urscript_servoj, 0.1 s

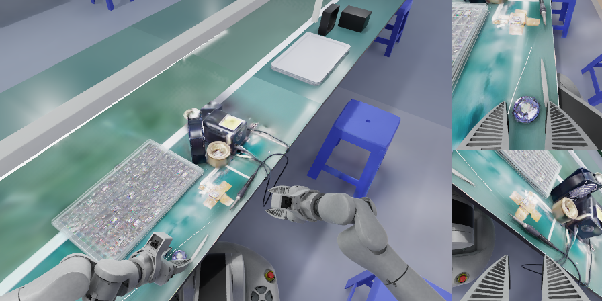R joints -105 -58 12 -146 -12 -41 60, 465 -190 114, 55 37 -75, 83 -14 54, 54. L joints 107 70 6 -156 -93 50 47, 323 111 22, 49 -31 -81, -53 -85 1, 65. Camera -57 -30 951, 66 -1 -75, -2 -100 0
servoj([-1.8250, -1.0140, 0.2158, -2.5425, -0.2014, -0.7102, 1.0416]) # right
rq_move(140) # right
servoj([1.8686, 1.2257, 0.0996, -2.7187, -1.6162, 0.8677, 0.8217]) # left
rq_move(118) # left

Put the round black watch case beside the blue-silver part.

rq_move(137) # right
servoj([1.8580, 1.2016, 0.1163, -2.7176, -1.5978, 0.8867, 0.8286]) # left
rq_move(185) # left
